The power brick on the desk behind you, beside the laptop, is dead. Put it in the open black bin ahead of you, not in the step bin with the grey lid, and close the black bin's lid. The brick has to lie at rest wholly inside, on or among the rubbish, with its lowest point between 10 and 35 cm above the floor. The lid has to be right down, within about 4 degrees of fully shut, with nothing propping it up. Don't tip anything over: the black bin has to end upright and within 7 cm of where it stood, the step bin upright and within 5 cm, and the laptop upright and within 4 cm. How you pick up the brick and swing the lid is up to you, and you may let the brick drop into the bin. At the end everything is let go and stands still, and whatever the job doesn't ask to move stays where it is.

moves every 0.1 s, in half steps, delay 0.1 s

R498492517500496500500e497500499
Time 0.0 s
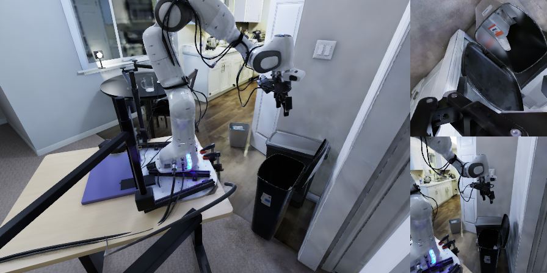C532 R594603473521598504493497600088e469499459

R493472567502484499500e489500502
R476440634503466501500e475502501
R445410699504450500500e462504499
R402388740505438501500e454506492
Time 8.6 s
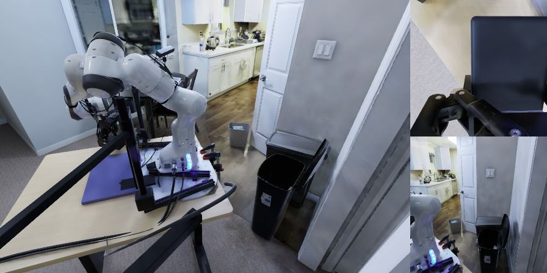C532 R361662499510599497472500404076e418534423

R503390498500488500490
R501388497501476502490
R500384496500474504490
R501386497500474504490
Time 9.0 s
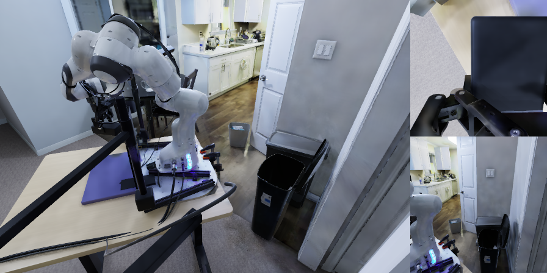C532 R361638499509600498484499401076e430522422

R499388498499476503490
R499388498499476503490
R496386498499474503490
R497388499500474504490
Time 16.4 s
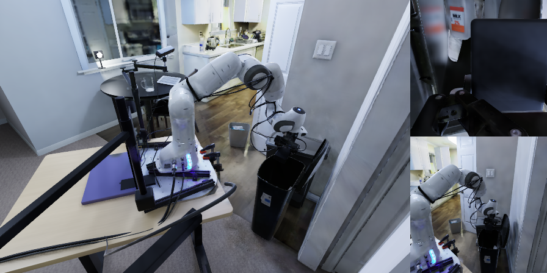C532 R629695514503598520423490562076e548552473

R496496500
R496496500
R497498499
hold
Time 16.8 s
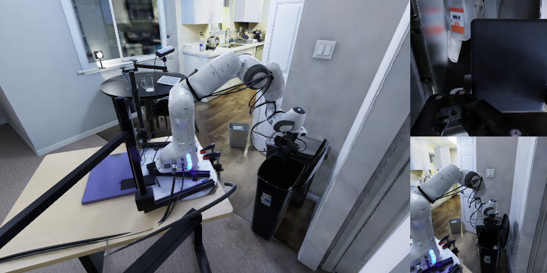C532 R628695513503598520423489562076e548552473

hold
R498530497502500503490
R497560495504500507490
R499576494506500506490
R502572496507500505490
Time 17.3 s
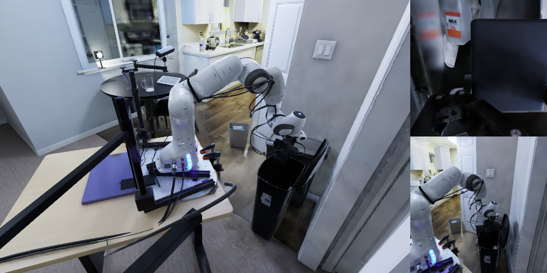C532 R627703512500598522423486562076e550557472

R502562499506500506490
R501562497506498506490
R501568495506498506490
R500568496506500506490
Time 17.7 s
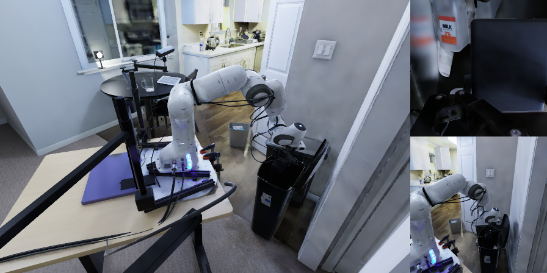C532 R626717511495597525423480561076e553570470

R501566495506500506490
R502566499506500506490
R499566498506500506490
R500564496506500506490
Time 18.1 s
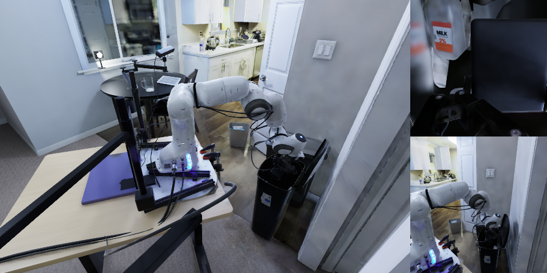C532 R626731510491595529424474560076e554584468

R502540499
R503528501502500503490
R501526502502500503490
R499534498
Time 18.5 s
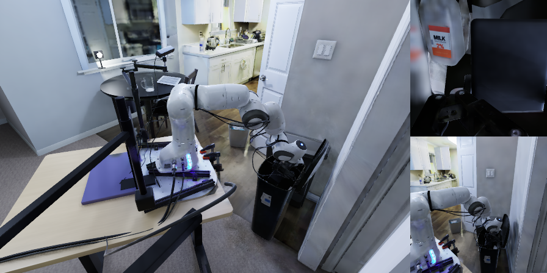C532 R626739509488594531425471560076e553595467

R500532496502500503490
R500520500
R501512502
R500516500
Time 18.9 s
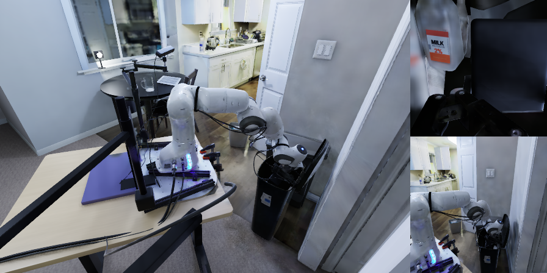C532 R626745509487594533426469559076e551603467

R497518499501500502490
R499518498
R499514498
R498508501501500502514
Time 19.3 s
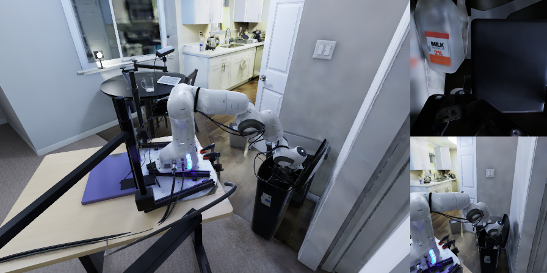C532 R625748508486593533426468559076e550606468

R498504501501500502512
R501500502500500500512
R497504499500500500506e499502510
R493508500
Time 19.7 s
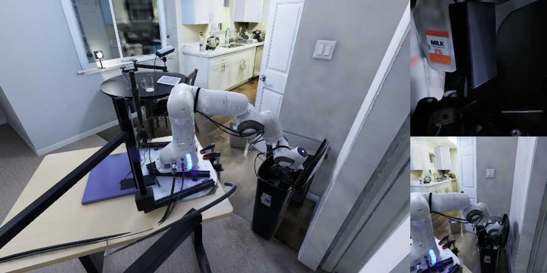C532 R626747509486593534426467559088e549607468

R495508499
hold
R501502495
hold
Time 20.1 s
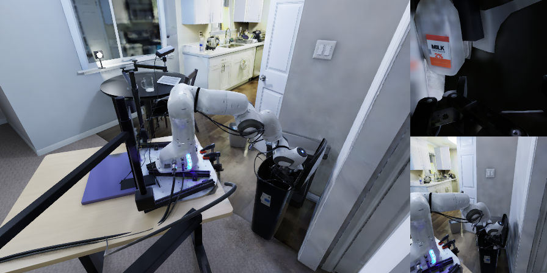C532 R625748508486593534426467559088e549607469

hold
hold
hold
hold
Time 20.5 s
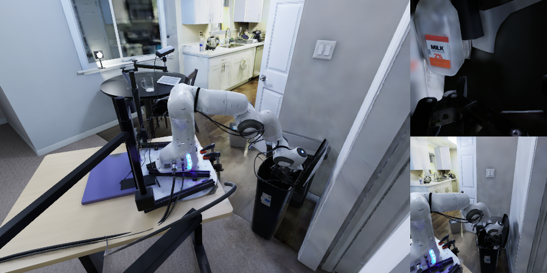C532 R625748509486593534426467559088e549607469

hold
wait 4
R510454508497500495500
R518406515494500490500
R517374518490500487500
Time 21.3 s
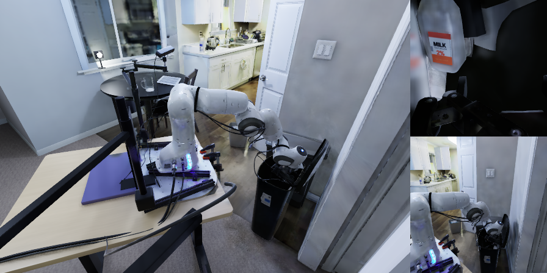C532 R627743510489594533425470559088e550602469

R509380511489500490500
R506398503490502487500
R508396502490502487500
R507386496487500486500
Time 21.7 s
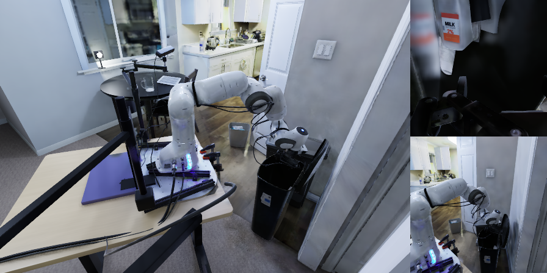C532 R632718512498596526423482561088e553575472

R506386494486500487500
R505390485485500486500
R506394478485500486500
R510394469485502486500
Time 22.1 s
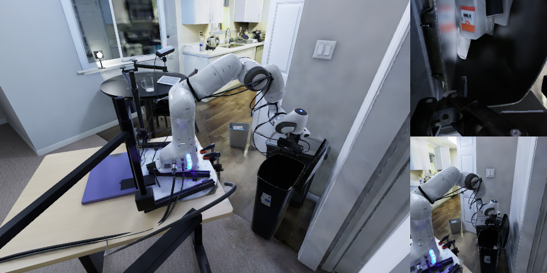C532 R635694511508598517422496562088e547553477

R511394468485500486500
R517398462484500484500
R523402456485500483500
R538414446486500485500
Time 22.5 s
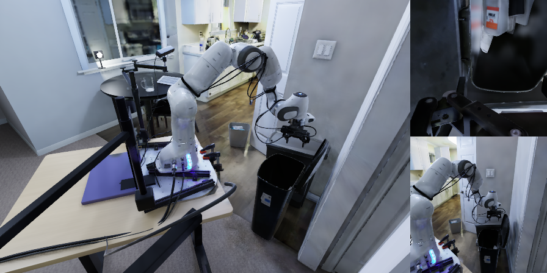C532 R640671504520598507422512562088e539537480

R546424441487502486500
R549456441489500490500
R546482452493500492500
R544496456495500491500
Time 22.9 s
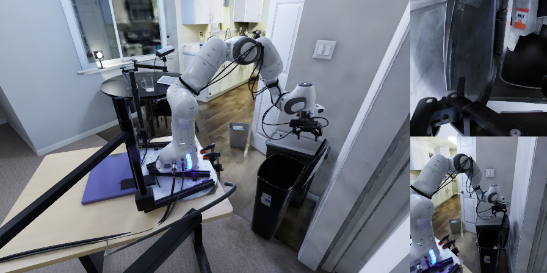C532 R650657492529596499424524561088e535532479

R535498468496498493500
R526502478
R527504482499500498500
R528506477
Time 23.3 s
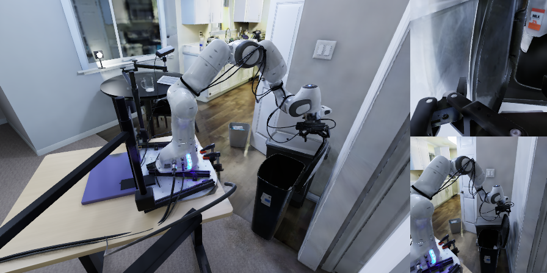C532 R657657486533594497425528560088e538535477

R519506482501498497500
R515504489
R512504493
R512504493499500498500
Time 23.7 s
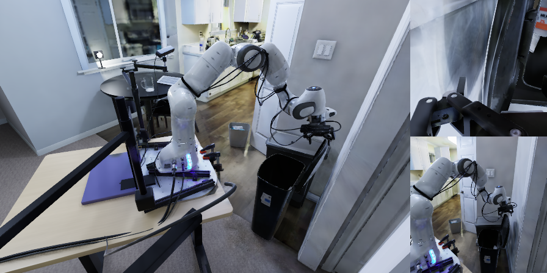C532 R662657482535594498425530560088e541538475

R510504494
R508504490
R510504489
R508502493
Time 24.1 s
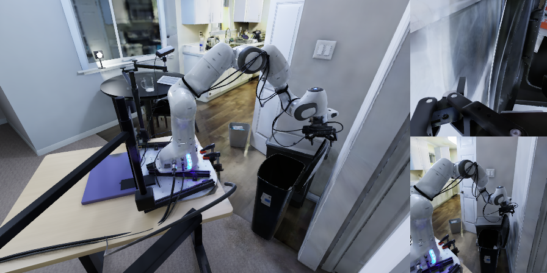C532 R664658480536593497426531559088e542540475

hold
hold
R497502502
R497502499
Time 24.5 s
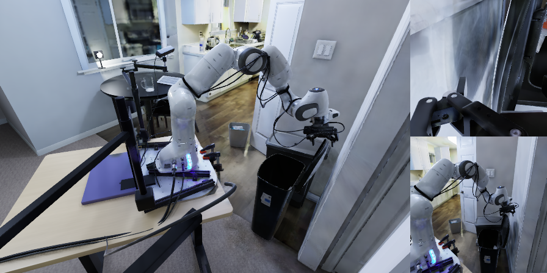C532 R665658480536593497426530559088e542540474

hold
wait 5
R496530498501500497500
R494560497
R496572498
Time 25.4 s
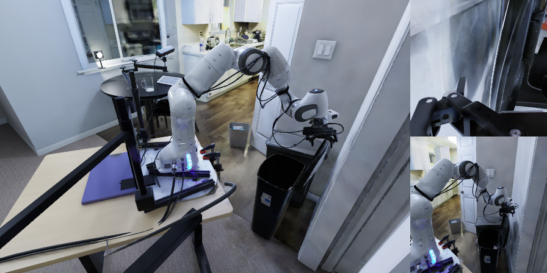C532 R664662479536593497425530559088e543542474

R495566503
R489556509
R485556506
R471532522
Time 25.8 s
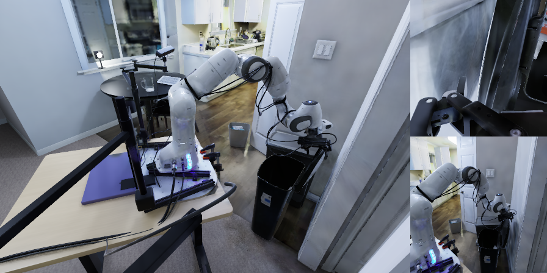C532 R661676480536593498425530559088e546548475

R455504538
R447490545
R447496540497502495500
R451502535495502491500
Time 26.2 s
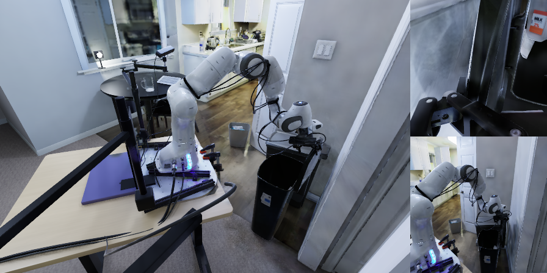C532 R652678488537593498426531559088e543546481

R449502536493500492500
R449502539492502493500
R451504535490504492500
R453510534489502490500
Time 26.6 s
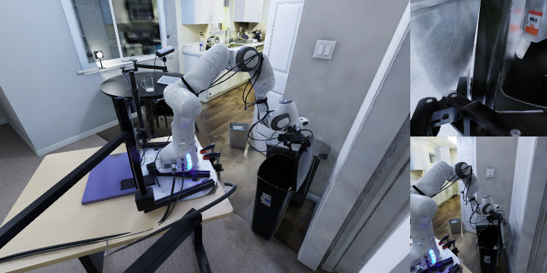C532 R642679496541591493427537558088e537544493

R456520532488502491500
R461530528486504492500
R463530528489504493500
R463530531488504491500
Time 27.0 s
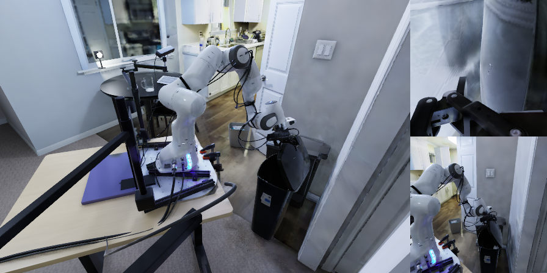C532 R631684504545588485430545555088e528548510

R464532526488504491500
R467532526488504491500
R466538529488504491500
R471538526488506491500
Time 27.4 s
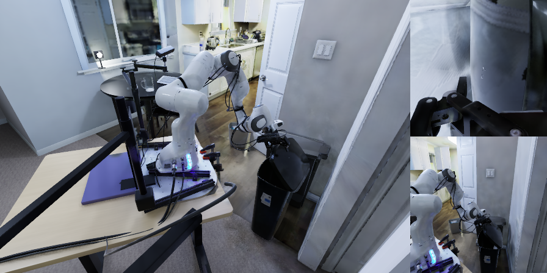C532 R622692510549584477433553553088e517559525

R473538525488504491500
R476544526488504491500
R476546523488504491500
R481546523488504491500
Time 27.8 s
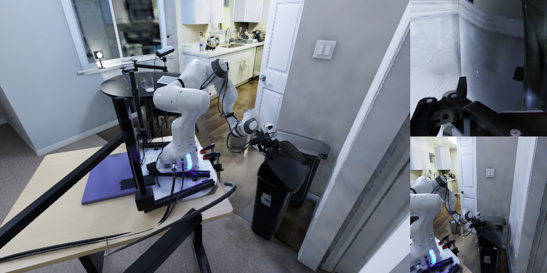C532 R615702515552579468437560549088e504574535

R483548519488504488500
R485552518488504491500
R488552519489504493500
R484548521490504492500
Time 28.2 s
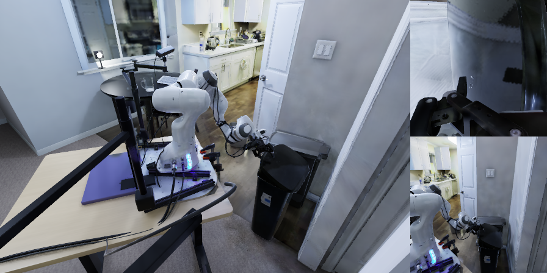C532 R609714518555573460442568545088e491591539

R478546526492504491500
R477540528493504492500e471546494
R467516538497502495500e473510502
R462490546
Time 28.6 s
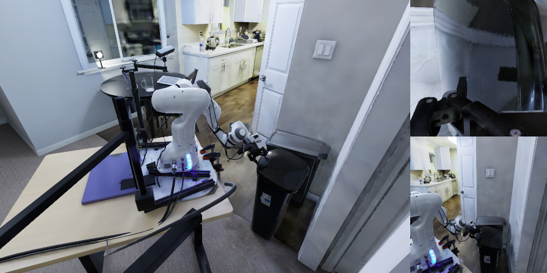C532 R603724522557568454447573543088e483603538

R457484546
R452460540501500502500
R455436533505498504500
R467406524509500511500e493378516
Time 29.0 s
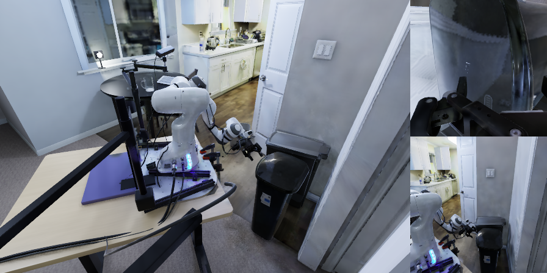C532 R594719531557569455446572543088e477596540

R478400513510500513500e507370508
R490402503509500511500
R495406503510498508500
R493446504505498504500
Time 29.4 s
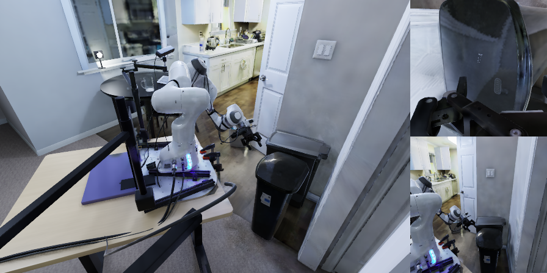C532 R590699534550577460440564548088e477573541

R497482502
R503508501
R505504504
R504494507
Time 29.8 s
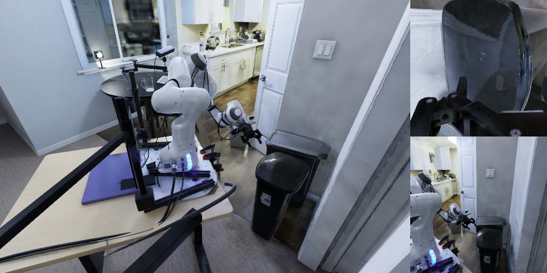C532 R589695533549578460439563548088e477567540

R503494505
hold
hold
hold
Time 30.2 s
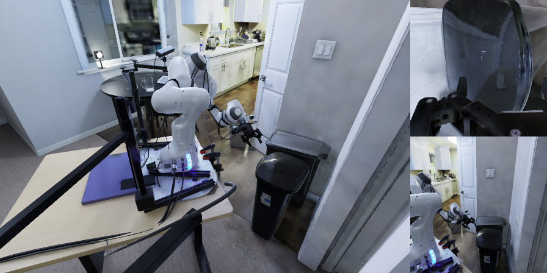C532 R589694534549578461439563549088e477566540

hold
hold
hold
hold
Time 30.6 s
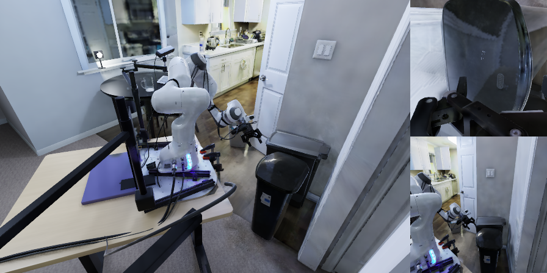C532 R589694534549578461439563548088e476566540

hold
hold
hold
hold
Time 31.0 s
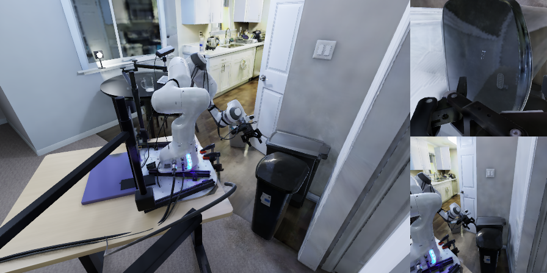C532 R589694534549578461439563548088e476566540

hold
hold
hold
hold
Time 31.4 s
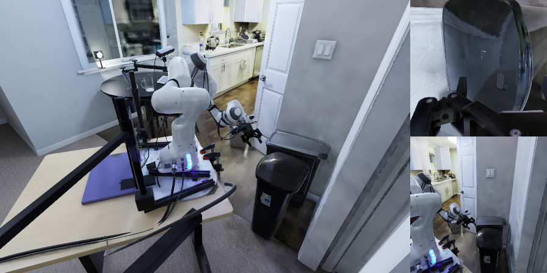C532 R589694534549578461439563548088e476566540

done
